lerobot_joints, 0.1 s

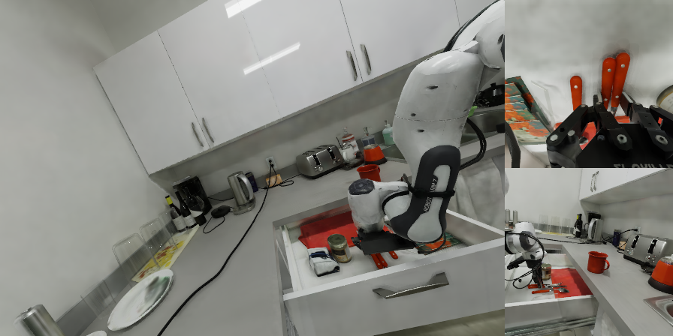R joints 25 49 -18 -113 -11 166 82, 612 42 -162, 15 -24 -96, 84 54 -1, 30. Camera 390 633 413, 77 -62 -14, -62 -68 -38
{"j1.pos": 25.0, "j2.pos": 48.8, "j3.pos": -18.3, "j4.pos": -112.9, "j5.pos": -10.7, "j6.pos": 166.1, "j7.pos": 81.6, "grip.pos": 36}

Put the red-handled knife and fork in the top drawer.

{"j1.pos": 25.0, "j2.pos": 48.2, "j3.pos": -18.3, "j4.pos": -113.3, "j5.pos": -10.7, "j6.pos": 165.7, "j7.pos": 81.2, "grip.pos": 5}
